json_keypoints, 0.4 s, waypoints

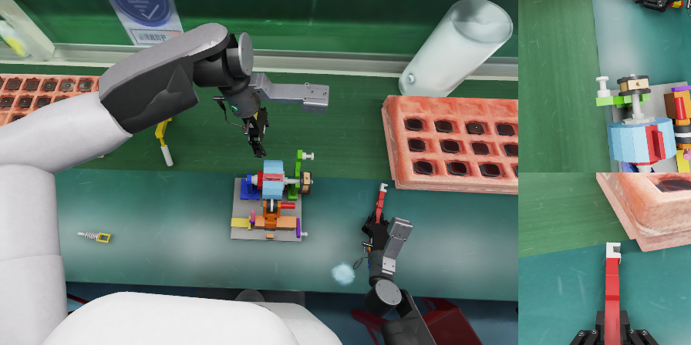R 303 -386 15, 85 -23 -48, -26 -96 0, 14. L 433 -32 259, 0 -24 -97, -100 9 -2, 69. Camera 142 -32 841, 33 1 -94, 4 -100 0
{"right": {"points": [201.8, -358.2, 72.9, 307.7, -369.9, 15.1, 298.8, -402.5, 15.3]}, "left": {"points": [433.0, -3.1, 375.0, 388.5, -27.8, 257.5, 477.4, -35.9, 259.5]}}

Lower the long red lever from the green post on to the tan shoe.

{"right": {"points": [202.2, -354.6, 89.7, 306.1, -373.0, 31.7, 300.8, -392.3, 31.8]}, "left": {"points": [433.1, -3.0, 375.1, 388.1, -27.7, 257.6, 478.1, -35.9, 259.6]}}
